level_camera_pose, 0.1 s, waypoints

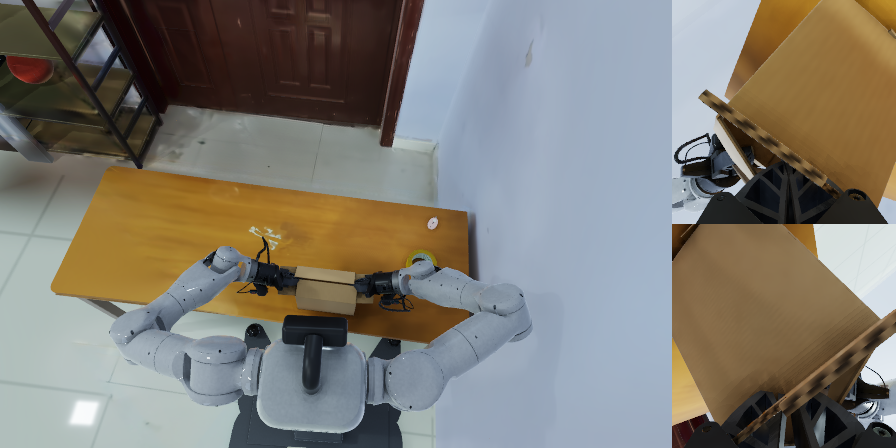R 77 1265 458, -87 48 9, -39 -57 -72, 0. L -91 1266 467, 88 48 -2, -30 58 76, 0. Camera 1406, 2 88 48, 100 -2 0
R519816364413548509461443428000 L477816367588548498470558576000

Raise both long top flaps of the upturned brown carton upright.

R519817365421561505484487402000 L477817367579560495496513599000
